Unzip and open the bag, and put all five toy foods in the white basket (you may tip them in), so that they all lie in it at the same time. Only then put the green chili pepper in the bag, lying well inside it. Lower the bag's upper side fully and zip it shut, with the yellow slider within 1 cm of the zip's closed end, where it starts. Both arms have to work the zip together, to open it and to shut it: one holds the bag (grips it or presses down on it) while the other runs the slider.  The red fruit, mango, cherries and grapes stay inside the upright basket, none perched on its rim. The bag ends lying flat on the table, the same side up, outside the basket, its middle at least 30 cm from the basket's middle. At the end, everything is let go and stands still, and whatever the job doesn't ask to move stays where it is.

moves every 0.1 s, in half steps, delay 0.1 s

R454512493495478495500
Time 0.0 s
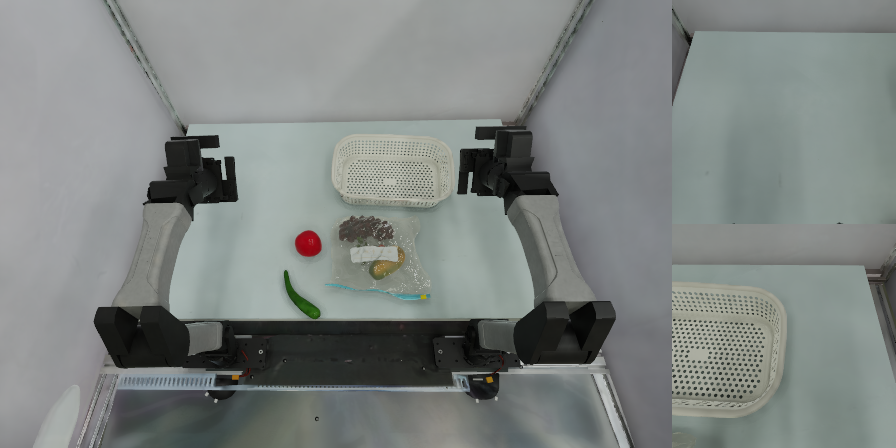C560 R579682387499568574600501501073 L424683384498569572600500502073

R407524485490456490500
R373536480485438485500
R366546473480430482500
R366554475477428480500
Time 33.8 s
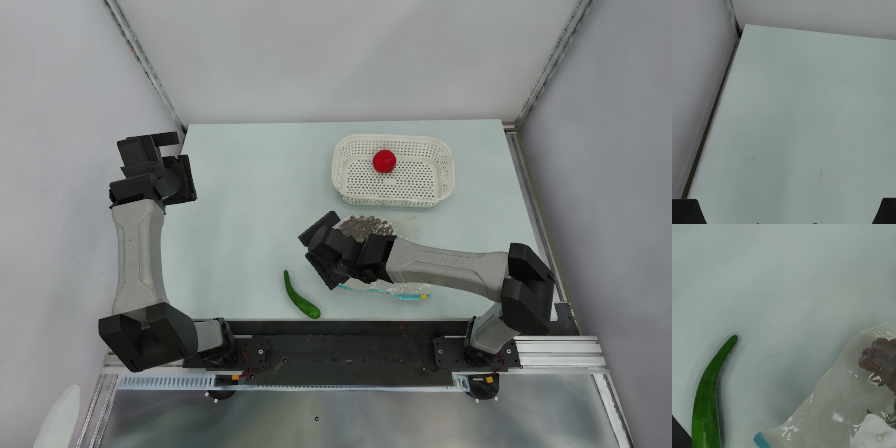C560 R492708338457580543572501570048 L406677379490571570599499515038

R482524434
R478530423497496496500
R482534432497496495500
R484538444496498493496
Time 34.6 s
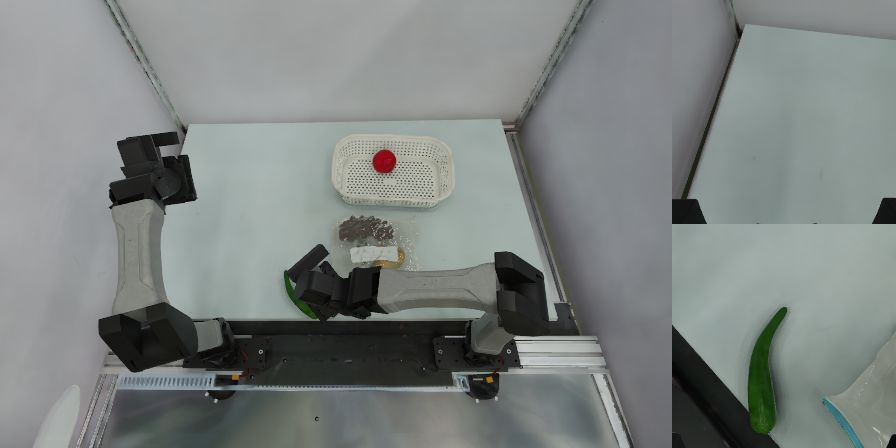C560 R487712323456580541569502572043 L406677379490571570599499515038

R492532471498498492500
R492530473499498494500
R493528475499496494500
R493526475499496494500
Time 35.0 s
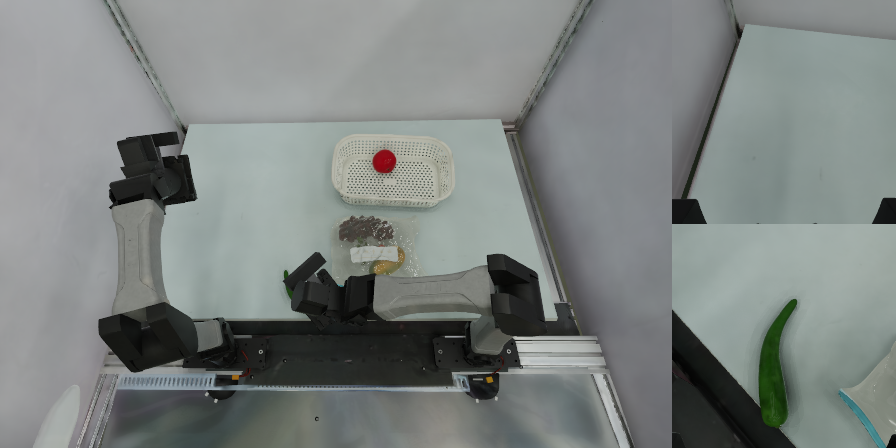C560 R485713319456580540569502572043 L406677379490571570599499515038

R495530475498496492500
R495528478498496492500
R496524482498498492500
R498522488501498494500
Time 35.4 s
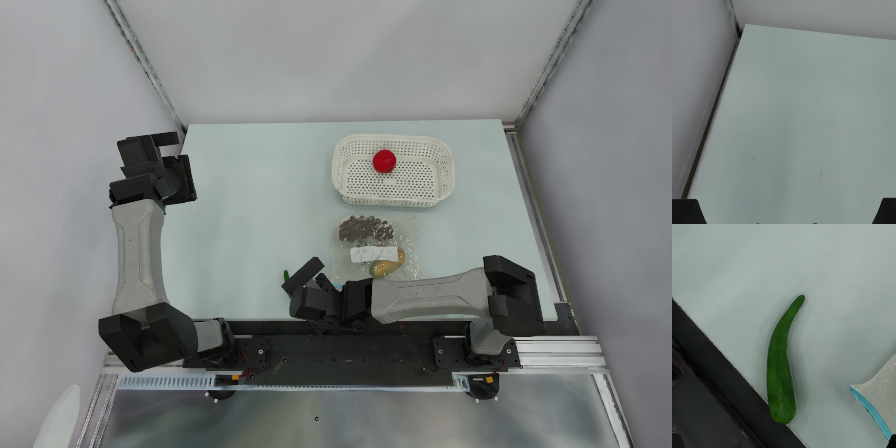C560 R485715317456580540569502572043 L406677379490571570599499515038

R498520488501496494500
R498520488501496494500
R498520488499496494500
R498516490499496494500
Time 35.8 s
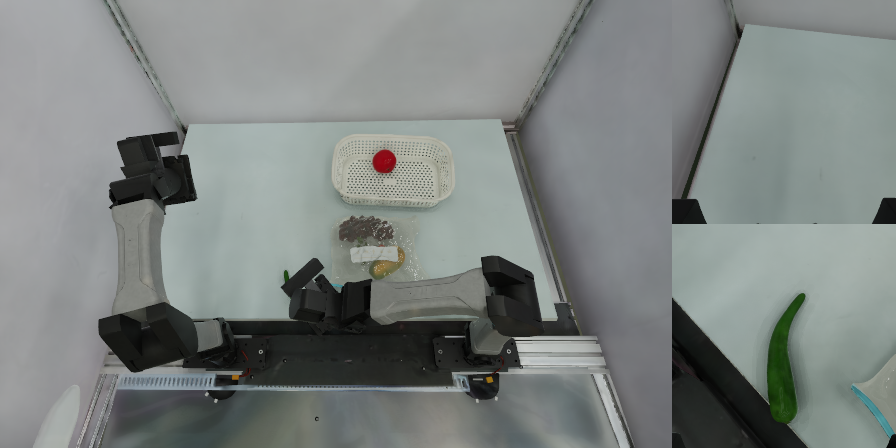C560 R485716316457581540569501573043 L406677379490571570599499515038

R497508495
R497502496
R497498496
R497496496
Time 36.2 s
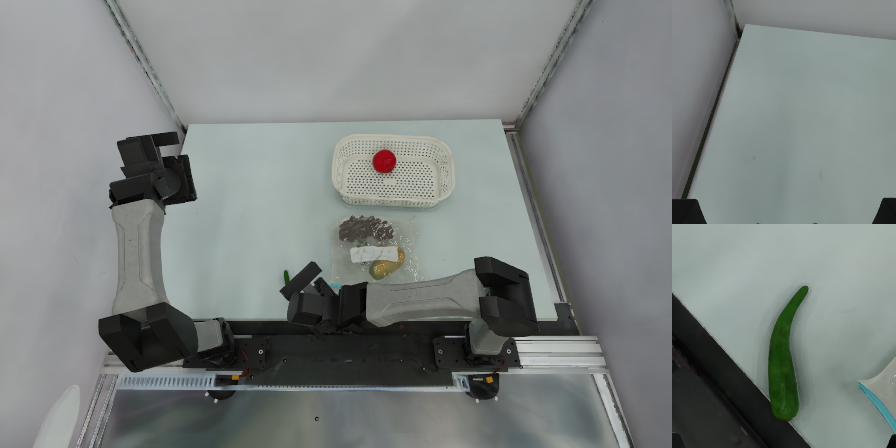C560 R485718316458582539568500573043 L406677379490571570599499515038

R497496496
R498496498
R498496498
R496496499
R498496498
R496496499
R496496501
R479510517
R462524533
R452538545
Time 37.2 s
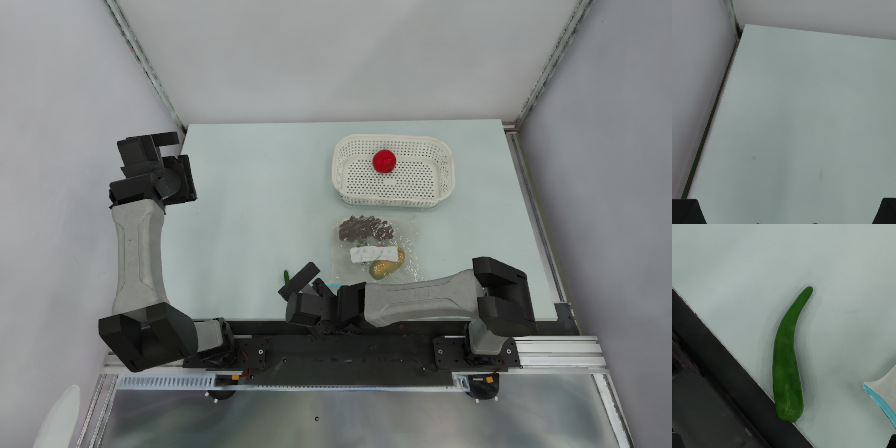C560 R482719316457582538567501574043 L406677379490571570599499515038

R453540557
R455538557
R455534550
R471524537
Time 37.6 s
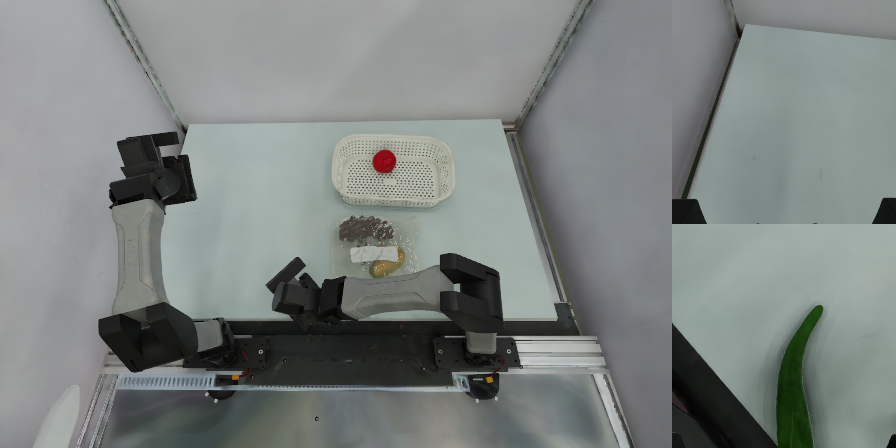C560 R475726322458582538568501573043 L406677379490571570599499515038

R482526530
R485526526
R489524525
R495526524
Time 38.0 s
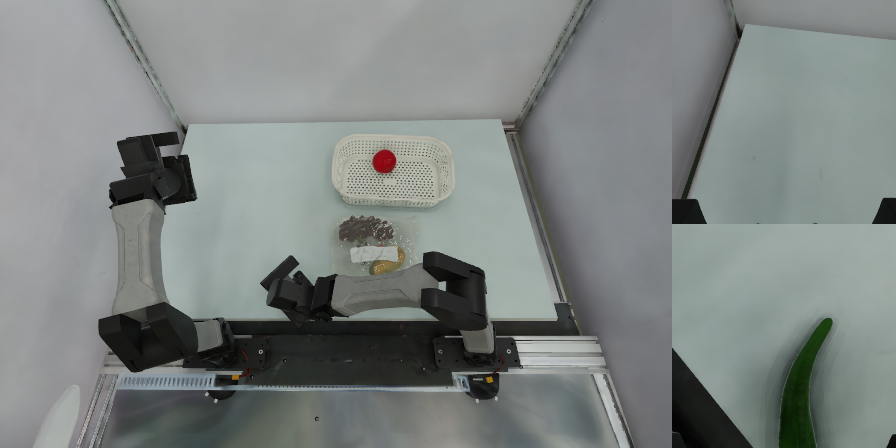C560 R471730325457582538567501574043 L406677379490571570599499515038

R496528519
R499530516
R503524516
R506522517
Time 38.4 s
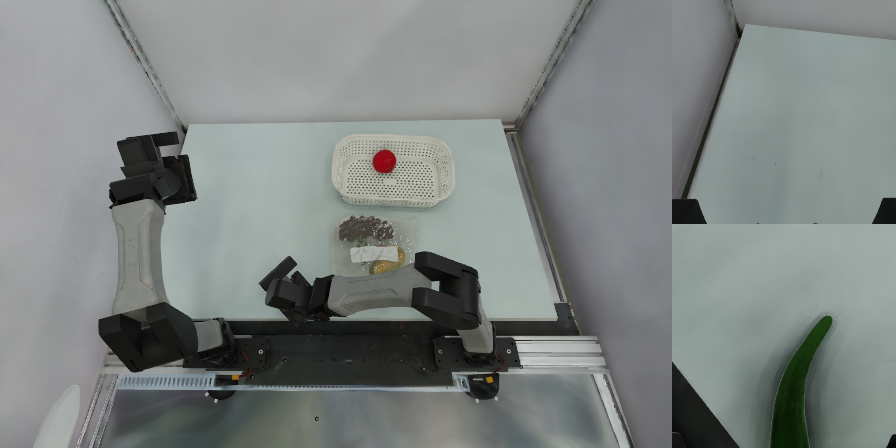C560 R469733326457582538567501574043 L406677379490571570599499515038

R506522517
R508526519
R512528518
R516524517
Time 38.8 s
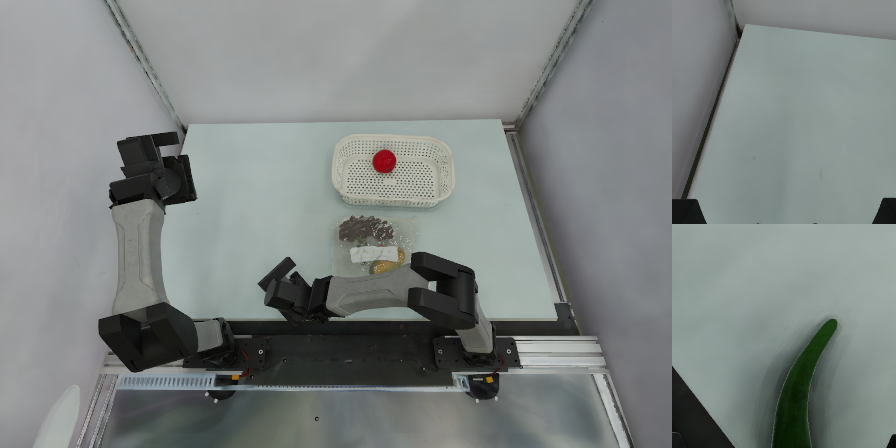C560 R468735326456581538567502574043 L406677379490571570599499515038

R517520515
R517520515
R517518515
R517518515
R519520510
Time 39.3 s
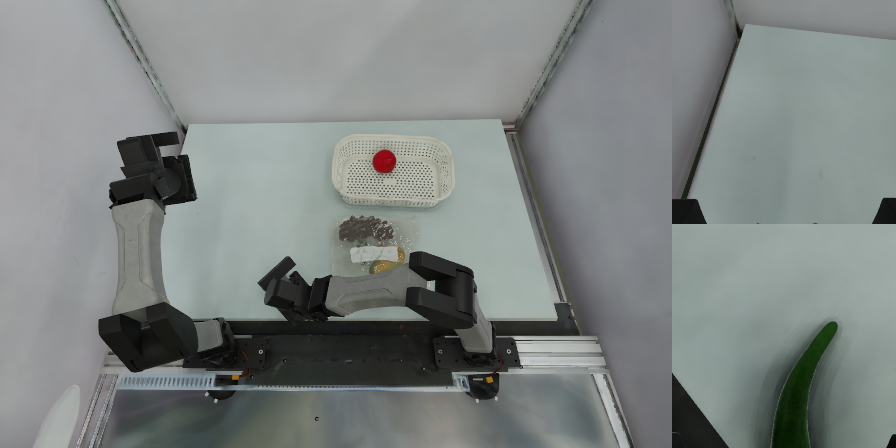C560 R468735327456581538567502574043 L406677379490571570599499515038

R515516505
R511512502
R511512502
R511512502
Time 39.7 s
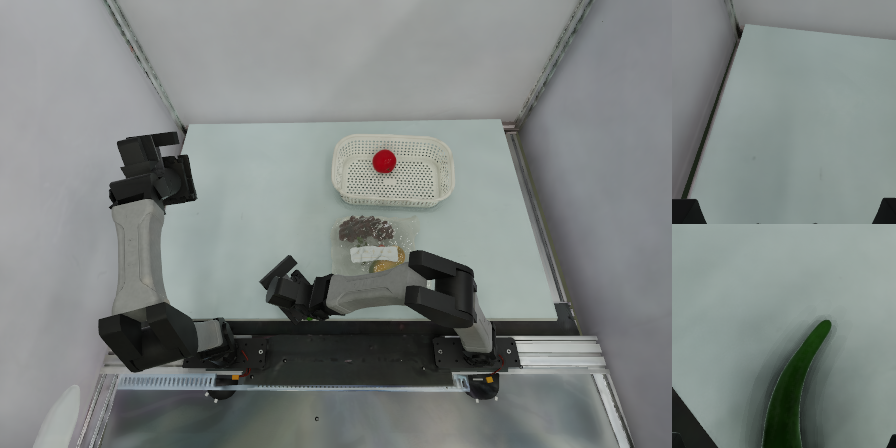C560 R469736328456581538567502574043 L406677379490571570599499515038

R511512502
R511512502
R511512502
R511512502
R511512502
R511512502
R511512502
R511506502
R511502502
R511502502502500498460
R511502502502500498460
R511502504501502496472
R513502505501502496476
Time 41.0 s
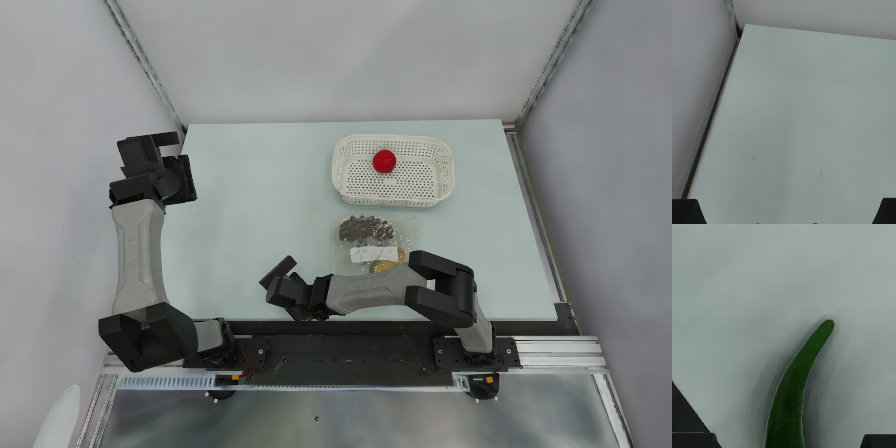C560 R468736327455581537567503574026 L406677379490571570599499515038

R513502505501502496476
R513500505503502495476
R511500506
R511502506
R511500506
R511500506
R509500504
R509500504
R507500505
R507500505
R505500503
R505500503
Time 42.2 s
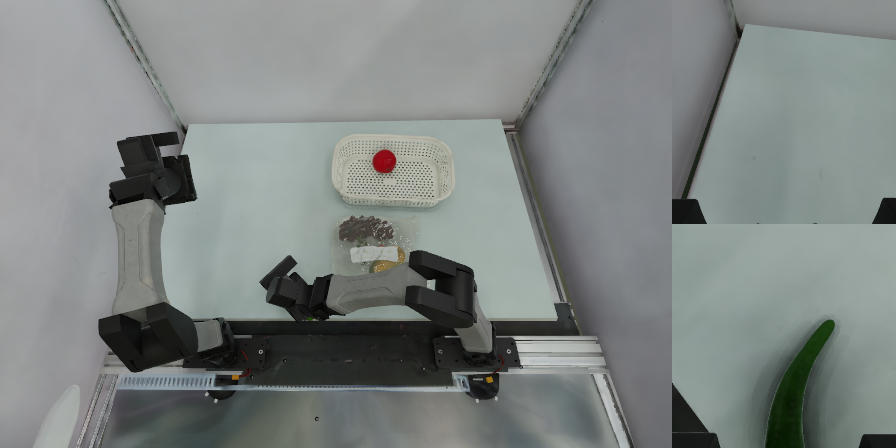C560 R469736328456582538567502574025 L406677379490571570599499515038

R505500503
R503500504
hold
hold
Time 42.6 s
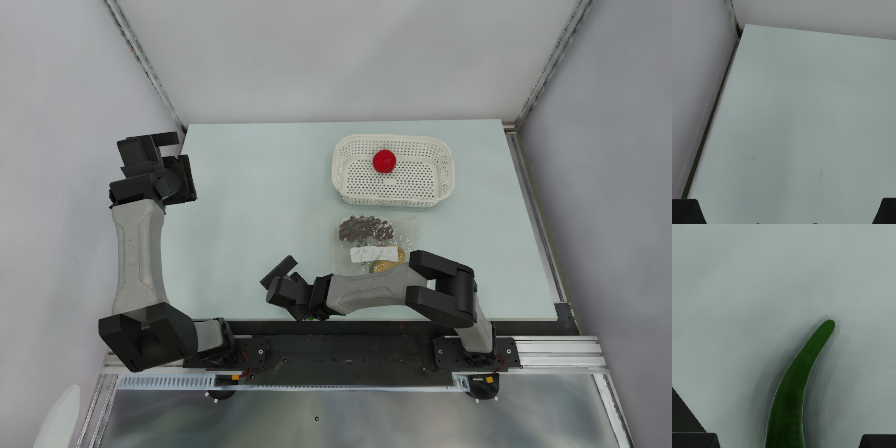C560 R469736328456582538567501574025 L406677379490571570599499515038

R502484502
R502468502
R496434501
R481402498498498509490
R465378509496500519490
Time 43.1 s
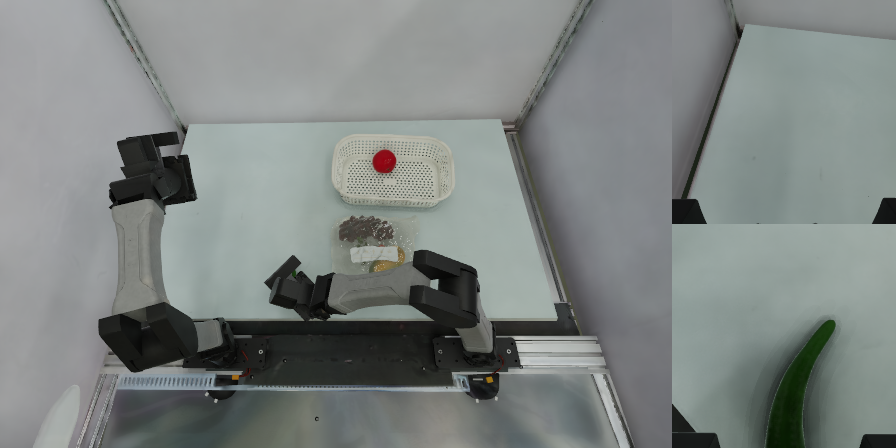C560 R478735329469586540568490573025 L406677379490571570599499515038

R450360523496502531490
R465366558497508535490
R488382586497512533490
R506402607496514529490
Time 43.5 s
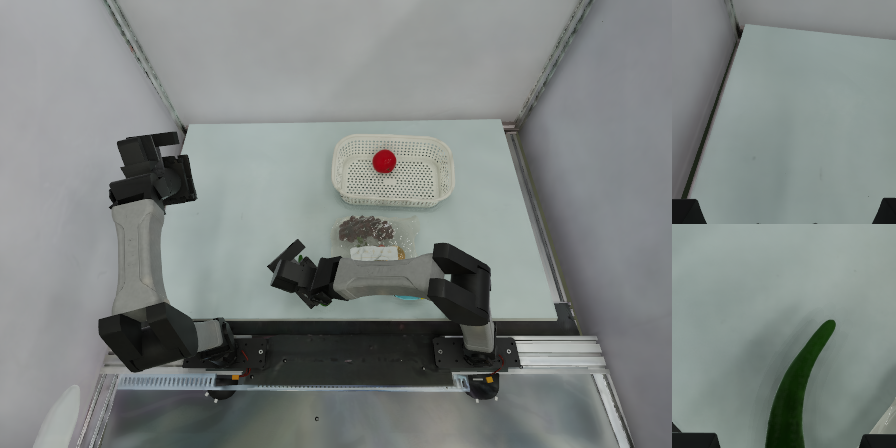C560 R482723339471585544573491568025 L406677379490571570599499515038

R513414612496514528490
R514418614496512528490
R512416616498510527490
R506412624501508526490
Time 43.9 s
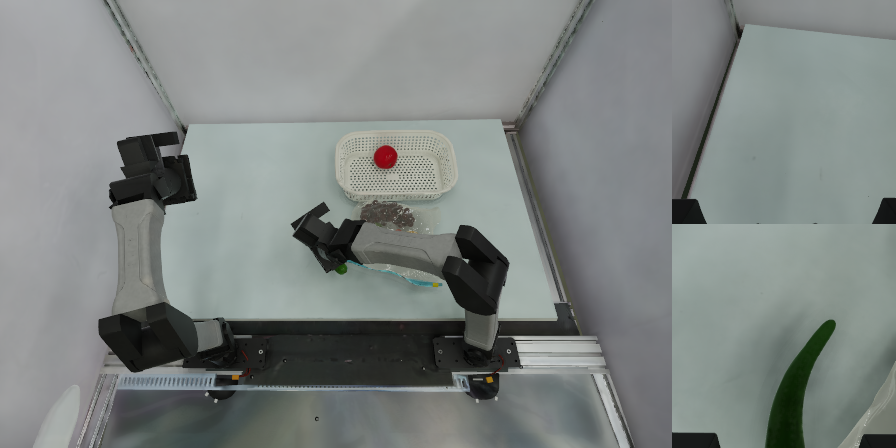C560 R494719359478586545582492556025 L406677379490571570599499515038

R499412629504504528490
R491420631504500528490
R491438631501498524490
R493456630498498521490
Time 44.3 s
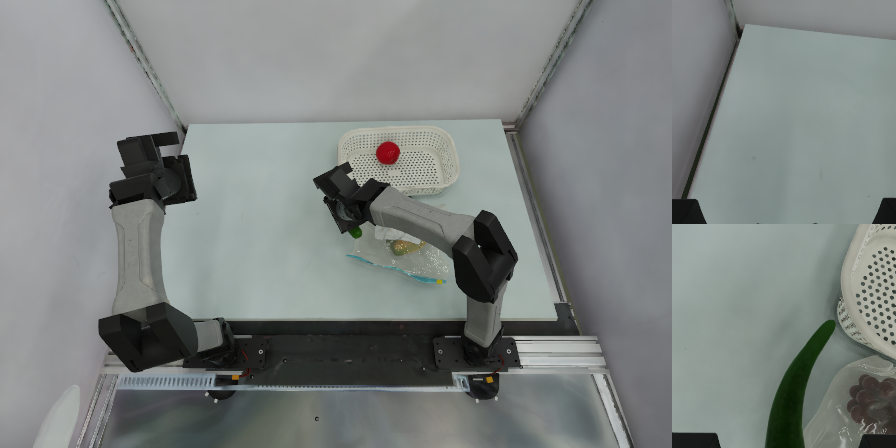C560 R503710379479584549588493548025 L406677379490571570599499515038

R493462632498498521490
R492458637501498522490
R491452641503498522490
R490454639505500522490
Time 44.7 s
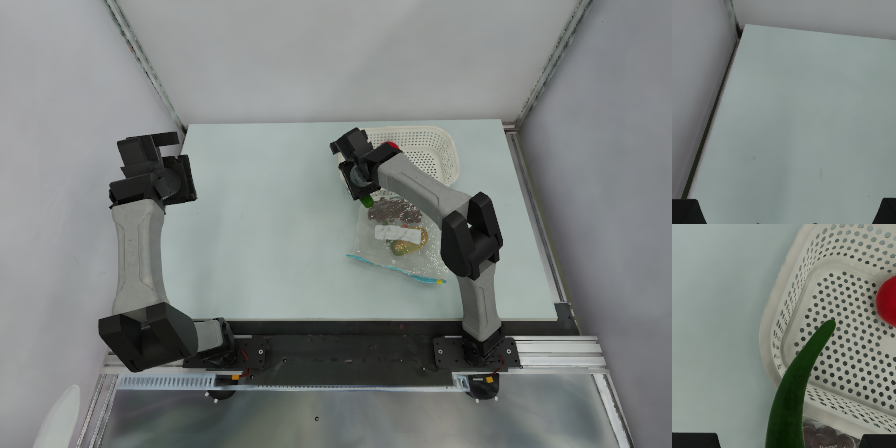C560 R512708401484586548591494541025 L406677379490571570599499515038

R488460639507500523490
R477494603506496521490
R465526569506492521490
R456558532502490518490
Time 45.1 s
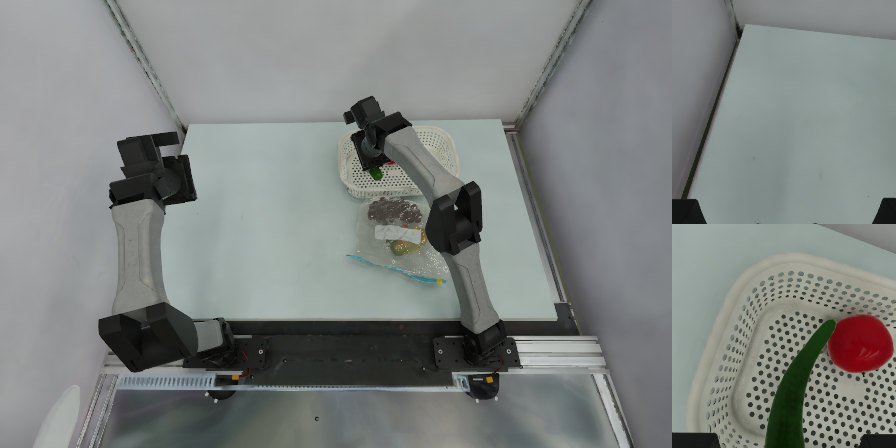C560 R519709421487586549594494534025 L406677379490571570599499515038

R450576517497488517490
R453590500493490514490
R453590500493490514490
R453576500495490513490
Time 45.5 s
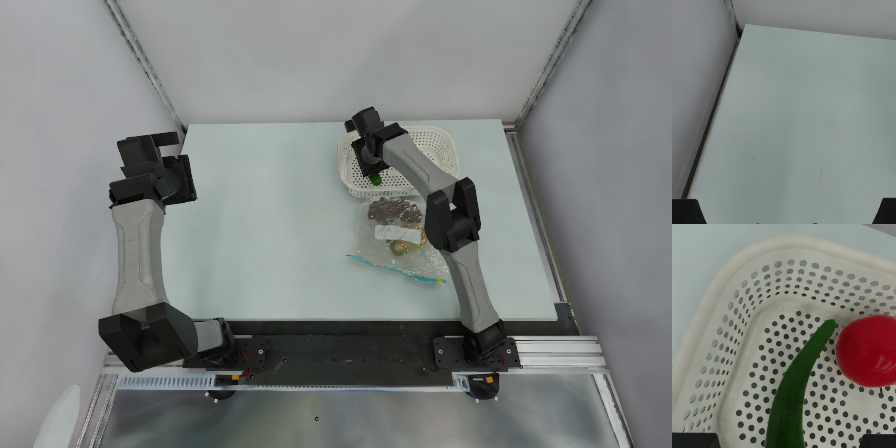C560 R519722423487587548593495536025 L406677379490571570599499515038

R451560502499490515490
R453550502499490516490
R455550499499492515490
R454536497497492515490
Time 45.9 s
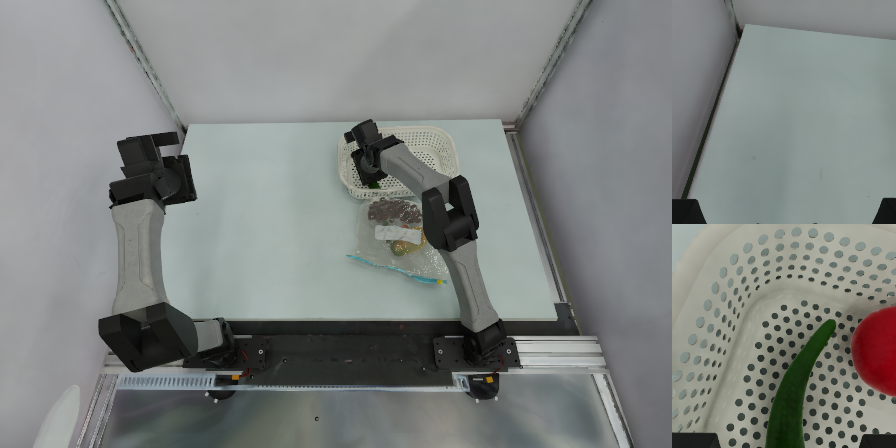C560 R518730423486586549593495536025 L406677379490571570599499515038

R454526497497492515490
R454516497497492515490
R453514500497492517490
R453512500497492517490
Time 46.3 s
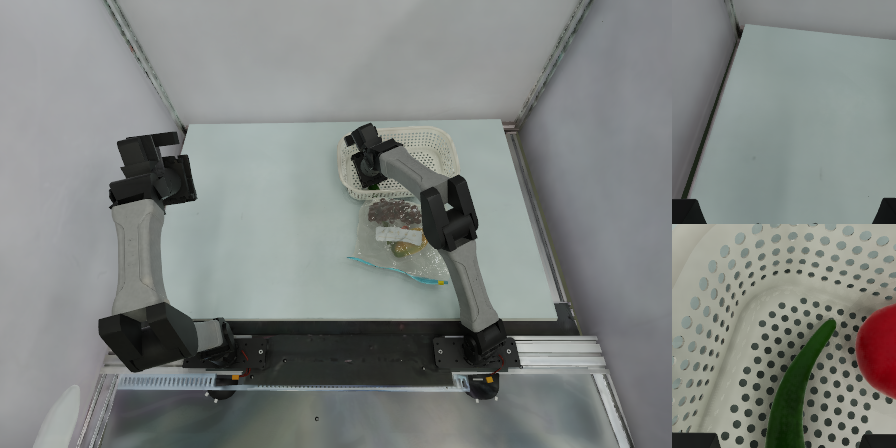C560 R519732423487587548593494536025 L406677379490571570599499515038

R453512500497492517490
R461508498499494515490
R467500499499494513490
R472500496498496509490
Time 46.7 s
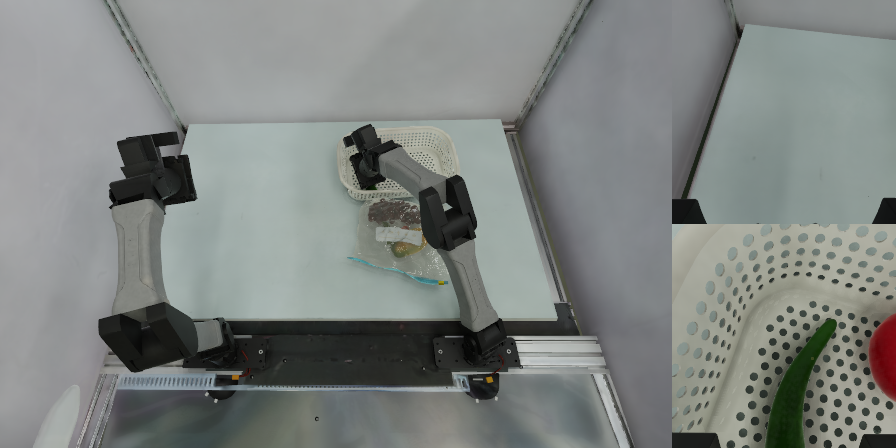C560 R516733423483586548593498538025 L406677379490571570599499515038

R481498496499498506490
R483498497
R485498499
R489498498
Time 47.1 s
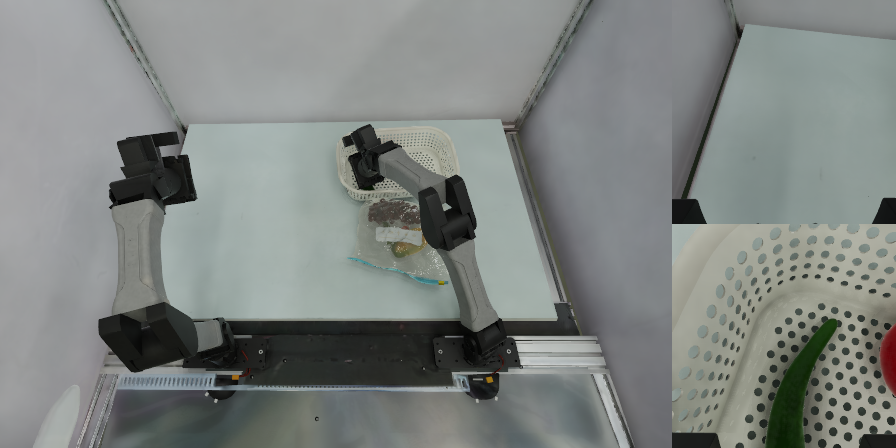C560 R514734423480586547592501538025 L406677379490571570599499515038

R494498501
hold
hold
R503498504
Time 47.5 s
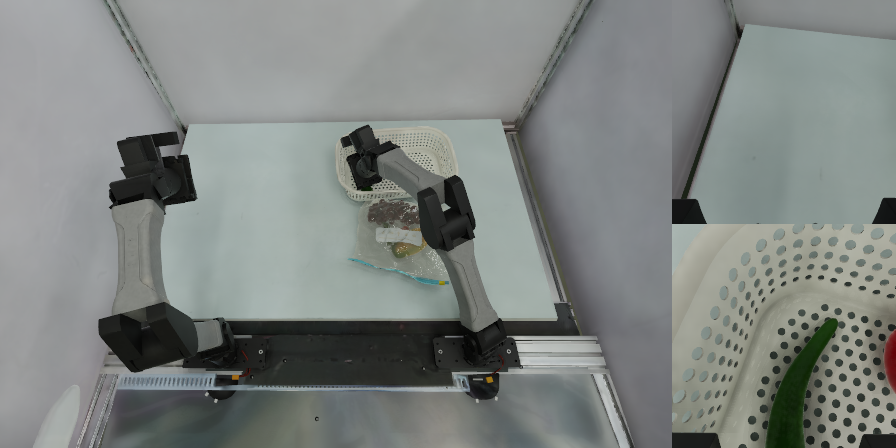C560 R513734423479586547592502539025 L406677379490571570599499515038

R502496502
R502496502
R502496502
R502496502
R502496502
R503496504
R502498502
R503498505 L525510484502504500500
R506500509 L551518469504506499500
R507500513 L568524455504508499500
R510500516 L576520453506508499500
R512502516 L572520454508506498500
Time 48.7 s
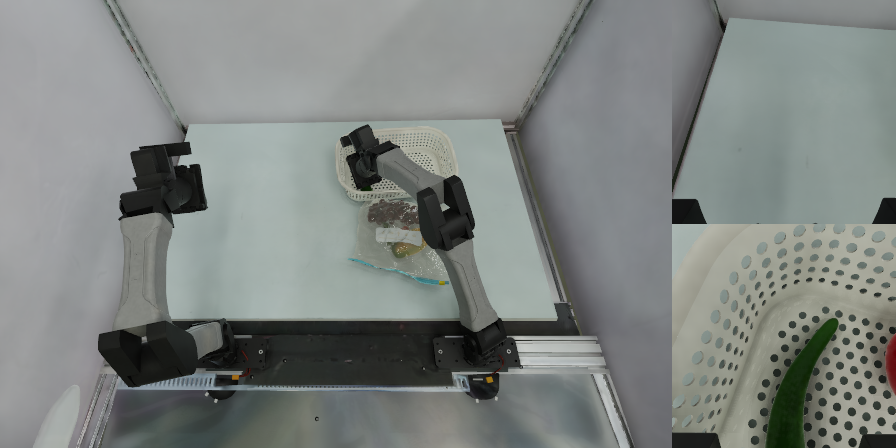C560 R513734424478586547592502539025 L414680374494571571600499510038

R515502515 L570526455506506499500
R517500513500500498515 L568528455506504499500
R517500511500500498515 L566528455506504499500
R516500507500500498514 L564528454505502497500
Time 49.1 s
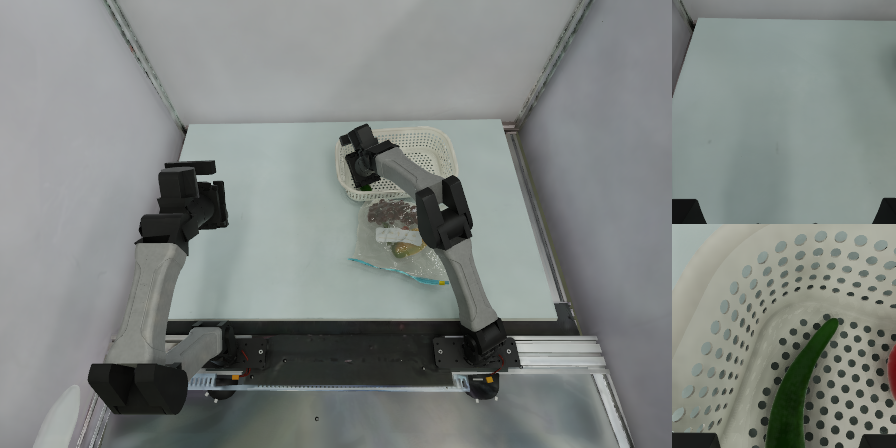C560 R512734425478585547592502539040 L429684366500568573600499500038

R516498507 L564528456505500497500
R518496508 L562528456506500499500
R518496508 L560530457506498499500
R516484507 L558528457506496499500
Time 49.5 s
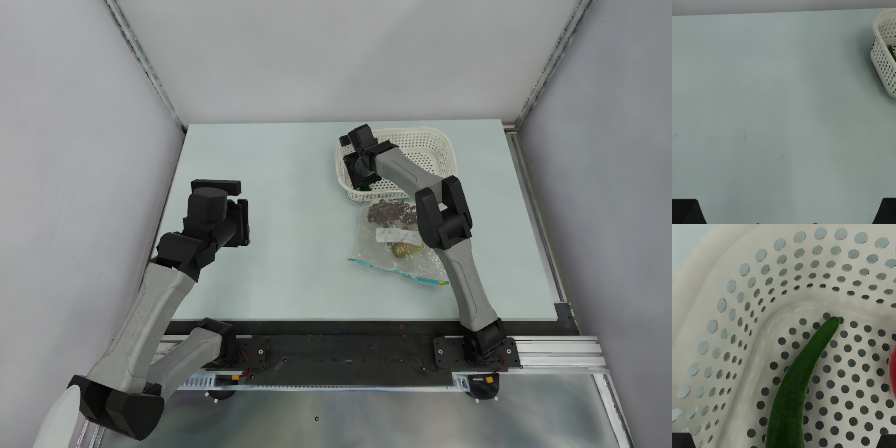C560 R512735425478586547592502539038 L441687359506566575600499493038

R514470507 L557528459505496497500
R510458510 L555530460505494497500
R507444513 L554532458506494499500
R506438511 L554532458508494498500
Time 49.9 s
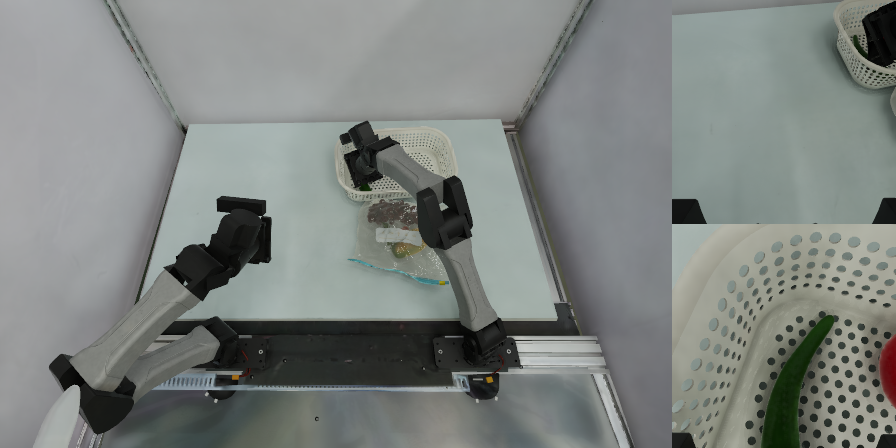C560 R513732424479587545592501540038 L454691351512564576599499486038

R505430513 L553532460508494498500
R505420513507502503500 L553534460506494499500
R505414513507502503500 L553534462506494499500
R506414511 L555532462508494498500
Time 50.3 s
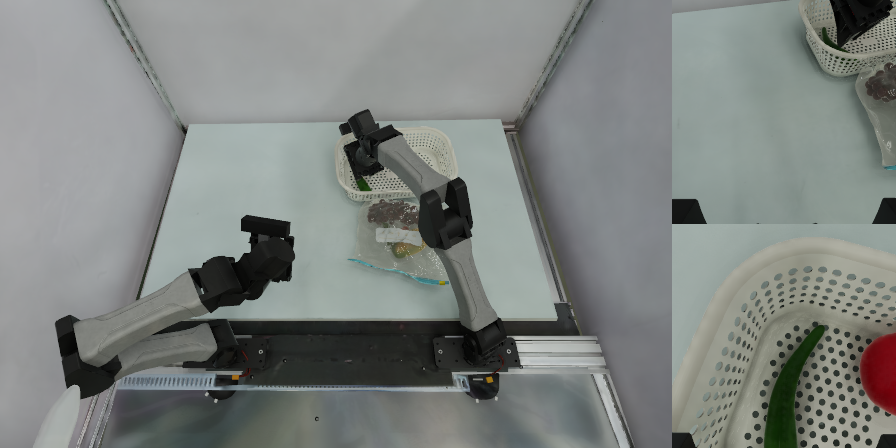C560 R513719424479587545592501540038 L467695343516562577598499480038

R508414509511502506500 L557532461507496496500
R511418504516502507500 L557530461507496496500
R515414495516502509500 L560528463507498496500
R527410472514500507508 L564526462509500494500
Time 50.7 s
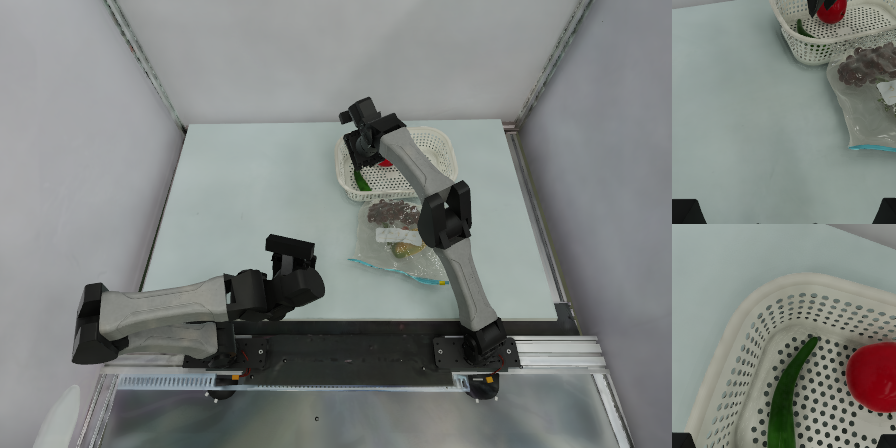C560 R513713424478586547592501540038 L478701335518561578597502476038

R535406454511498506508 L569518461509502492500
R543416440507496505505 L576512462508502488500
R545438431504496501509 L582506462507502486500
R547460425500496498509 L584504462507504484500
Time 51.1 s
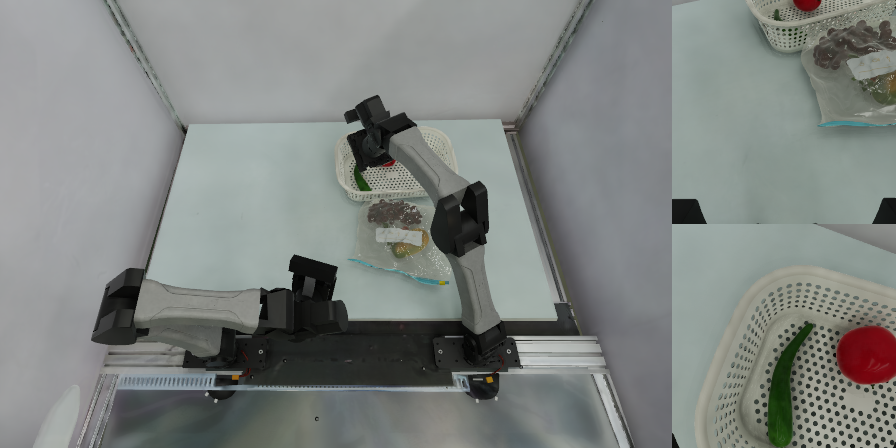C560 R518704416477585548591502542050 L488707328520559579596505472038

R549472420495494497506 L584506460507504486500
R537474443 L561500471506502489500
R537472441500496500509 L561500469506504489500
R541472434498496500509 L568502465505506487500
